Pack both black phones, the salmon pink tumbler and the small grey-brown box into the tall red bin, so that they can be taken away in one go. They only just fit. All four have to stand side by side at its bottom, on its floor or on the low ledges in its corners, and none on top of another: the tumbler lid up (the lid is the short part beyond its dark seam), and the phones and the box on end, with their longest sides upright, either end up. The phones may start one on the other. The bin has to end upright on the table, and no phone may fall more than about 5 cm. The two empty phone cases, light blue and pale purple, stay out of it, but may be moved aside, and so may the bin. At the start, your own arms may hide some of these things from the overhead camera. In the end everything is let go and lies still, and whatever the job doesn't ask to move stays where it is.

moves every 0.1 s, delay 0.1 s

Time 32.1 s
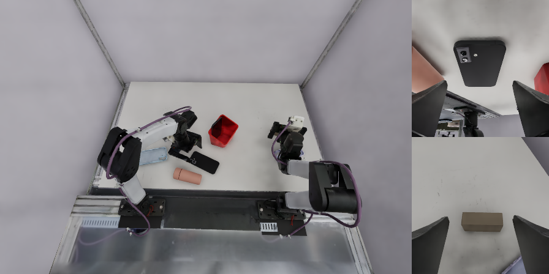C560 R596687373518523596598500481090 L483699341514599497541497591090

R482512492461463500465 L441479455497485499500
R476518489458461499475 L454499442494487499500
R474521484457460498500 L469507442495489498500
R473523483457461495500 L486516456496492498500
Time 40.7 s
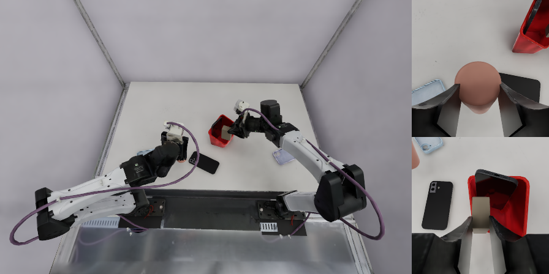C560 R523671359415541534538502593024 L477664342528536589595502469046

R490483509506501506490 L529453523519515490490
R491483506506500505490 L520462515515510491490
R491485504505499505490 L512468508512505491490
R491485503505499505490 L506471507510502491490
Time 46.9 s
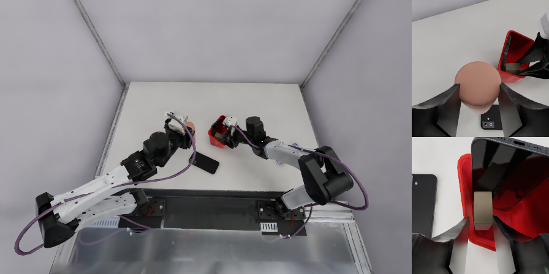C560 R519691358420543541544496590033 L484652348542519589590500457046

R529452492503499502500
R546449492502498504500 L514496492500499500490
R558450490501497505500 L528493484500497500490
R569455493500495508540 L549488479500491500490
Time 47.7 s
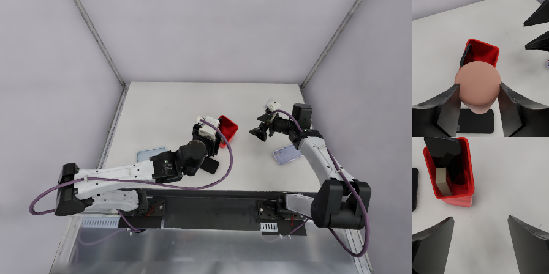C560 R556668364422535551553494585080 L512647340540519590591500460046

R529483491499488509505 L536506556501470501490
R511487487499489508500 L520518562501475502490
R499487486500491508500 L508527563501479503490
R492488484501493507500 L495533548501486503490
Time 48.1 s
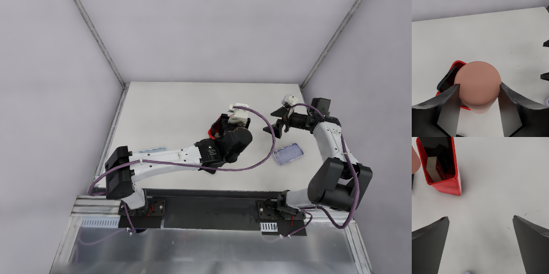C560 R568667367419534547549497587089 L529648356518519597598499482046

R492487487501495507500 L493532534501491502490
R493487490501496507500 L493518517501495501490
R494487491501497506500 L494511508501497501490
R494487492501497506500 L492511503500498503490
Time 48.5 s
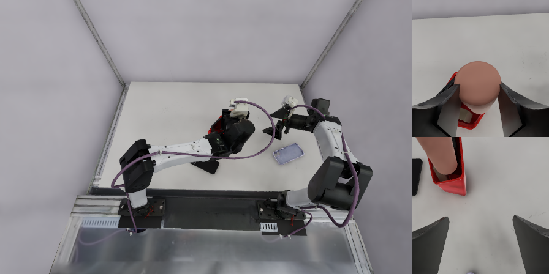C560 R567666364416532544546499589089 L529655366510517598600498490046

R496488494501498504500 L491513502500498504490
R498490497502499503500 L491514502499498505490
R500493500 L490515502499498506490
R501496501 L490514502499498506490
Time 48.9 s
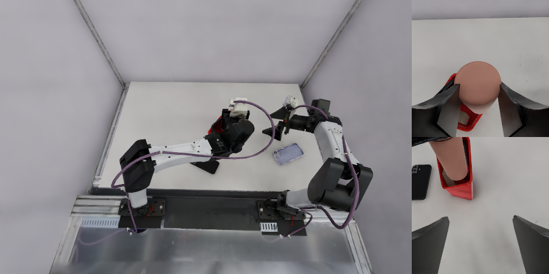C560 R566664363414528542544501590089 L529655366510517598599497491046

R501499502 L492510502499498505490
R501501502 L494505502500498503490
R502501503 L497501501
R501501502 L498500500
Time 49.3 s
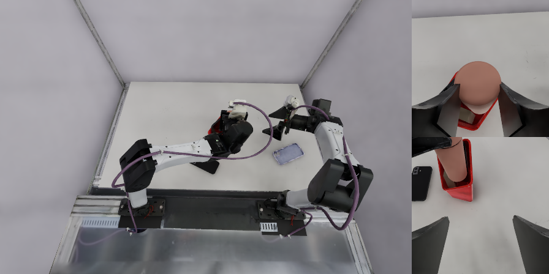C560 R566663363414528542544500590089 L528658367508518598600500492046

R501501502
hold
hold
R501502500
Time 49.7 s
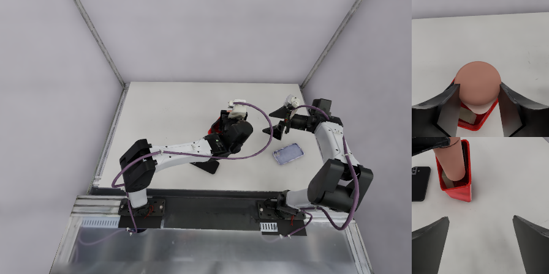C560 R566663363414528543544499590089 L527657367507518598600501493046

R500502500
R500502500
R501502500
R501502500
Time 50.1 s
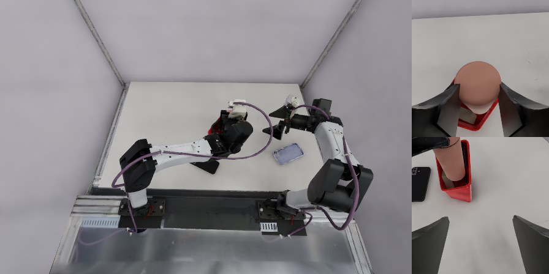C560 R566663363414528543544499590089 L527657367507518598600501493046

R501502500
R501502500
R500502500
R500502500
R500502500
hold
L501503502
L501505504
L502507505
L502507507
L501506509499500499490
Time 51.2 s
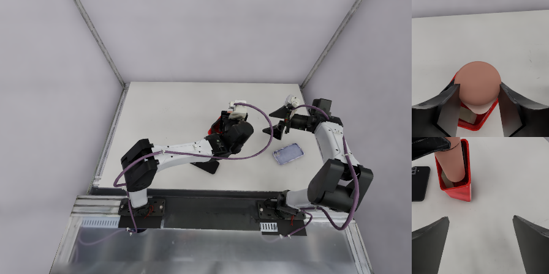C560 R566663363414528543545499590089 L528659367507518598600502493046

L501503508
L501504506
L503504503500502497490
L503505502500502497490
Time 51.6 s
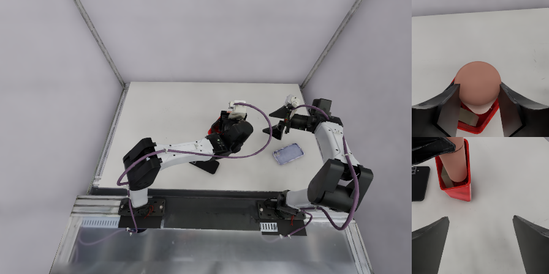C560 R566663363414528543545499590089 L527662369505519598600503494046

L503508502500502497490
L503509502500502497490
L503509503500502497490
L504506502500502497490
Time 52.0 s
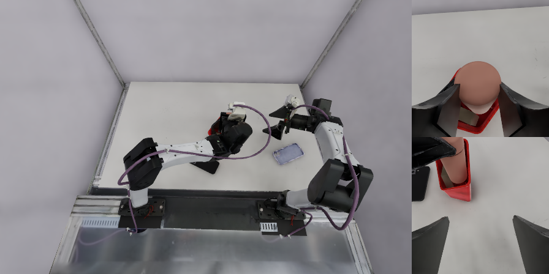C560 R566663363414528543545499590089 L526665369505519598600504494046

L503506502500502497490
L503506502500502497490
L502508502500502497490
L502508502500502497490
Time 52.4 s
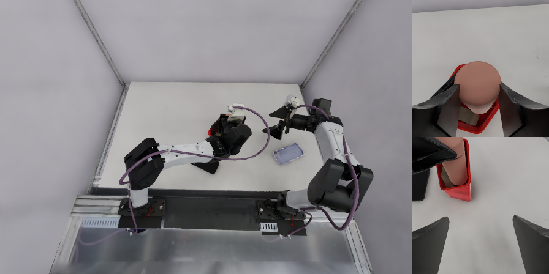C560 R566663363414528543545499590089 L526666369505519598600504494046

L501508502500502497490
L501509502500502497490
L502506502500502497490
L502506502500502497490
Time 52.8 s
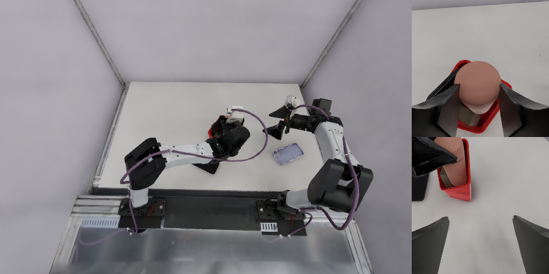C560 R566663363414528543545499590089 L525670369505519598600504494046

L503506502500502496490
L502508501500502497490
L502509501500502497490
L501510502500502497490
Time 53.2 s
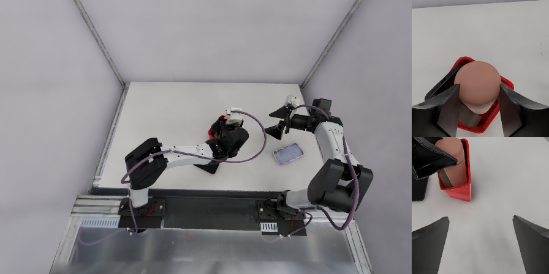C560 R566663363414528543545499590089 L525672368505519598600504494046

L501510502500502497490
L502507502500502497490
L502507502500502497490
L502508501500502497490
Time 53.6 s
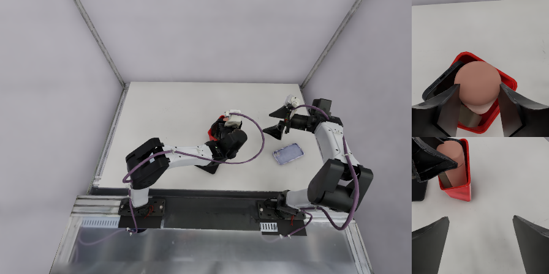C560 R566663363414528543545499590089 L524674368505519598600503494046

L502509501500502497490
L502510501500502498490
L502511502500502498490
L501510502500502498490
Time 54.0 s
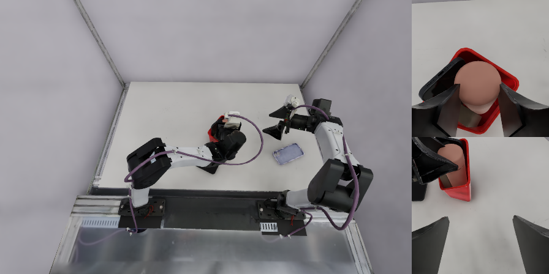C560 R566663363414528543545499590089 L524677368505518598600502494046

L501510502500502498490
L502509502500502498490
L503509501500503498490
L503509501499503498490
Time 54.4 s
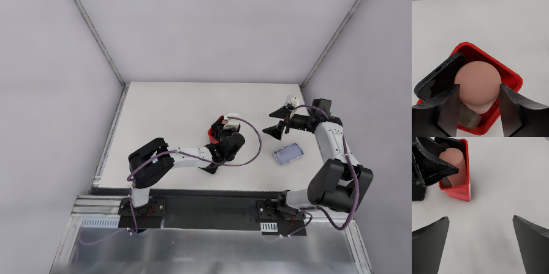C560 R566663363414528543545499590089 L524679368505518598600502495046

L503509502500503498490
L503509502
L503511502
L503509502
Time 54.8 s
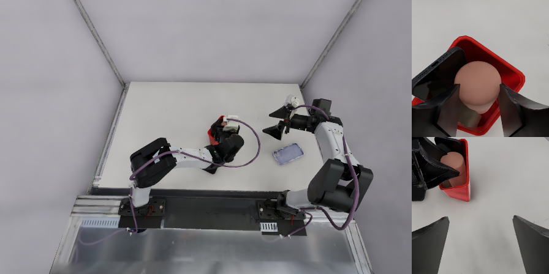C560 R566663363414528543545499590089 L523683368505518598600502494046

L503504502
L503502502
L503502502
L503502502
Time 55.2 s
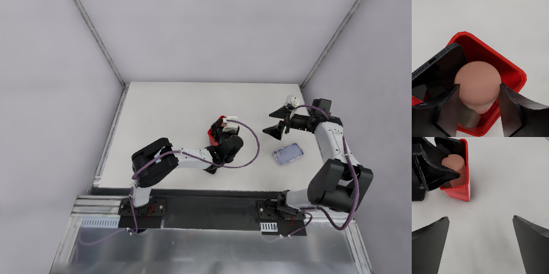C560 R566663363414528543545499590089 L524684368505518598600501494046

L503502502
L502502501
L501502501
L501502500
